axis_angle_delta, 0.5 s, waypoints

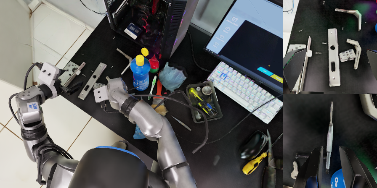R 287 102 34, 8 7 -99, 91 41 10, 21. L 292 270 147, 72 -34 -60, -37 -93 7, 82. Camera 122 -30 753, 25 7 -97, 19 -98 -2

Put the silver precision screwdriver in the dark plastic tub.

right position: 0.1 0.0 -2.3; rotation: -0.61 0.45 -0.65 0.7; gripper: 2.2
left position: 0.0 0.0 0.0
